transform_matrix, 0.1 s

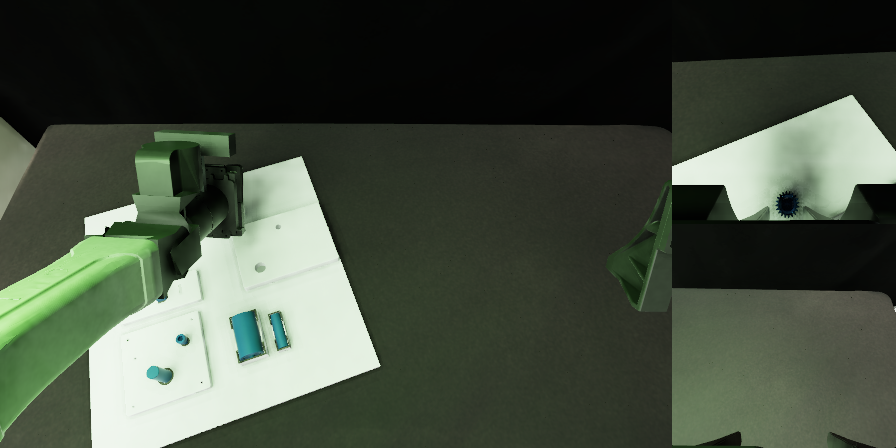R 336 -252 232, 73 -1 -68, -1 -100 1, 74. L 505 215 35, 75 -6 -66, -7 -100 0, 29. Camera 201 32 567, 47 3 -88, 1 -100 -2
right matrix: 0.678 -0.006 0.735 0.336 0.000 -1.000 -0.009 -0.252 0.735 0.006 -0.678 0.232; gripper: 0.074
left matrix: 0.657 -0.074 0.750 0.505 -0.048 -0.997 -0.056 0.215 0.752 0.001 -0.659 0.035; gripper: 0.029

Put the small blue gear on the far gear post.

right matrix: 0.679 -0.007 0.734 0.336 -0.001 -1.000 -0.009 -0.253 0.734 0.006 -0.679 0.232
left matrix: 0.648 -0.073 0.758 0.512 -0.048 -0.997 -0.056 0.214 0.760 0.000 -0.650 0.031; gripper: 0.030
